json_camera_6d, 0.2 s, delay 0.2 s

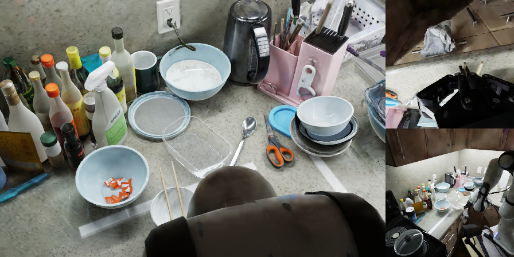R -6 262 1018, -10 22 97, -98 16 -14, 5. Camera 1017, 0 -64 -77
{"arm": {"position": [-0.006, 0.262, 1.018], "rotation": [0.182, 0.962, -0.202, -0.978, 0.156, -0.140], "gripper": 0.005}}

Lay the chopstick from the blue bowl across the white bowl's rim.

{"arm": {"position": [-0.004, 0.262, 1.018], "rotation": [0.197, 0.960, -0.197, -0.976, 0.173, -0.134], "gripper": 0.000}}
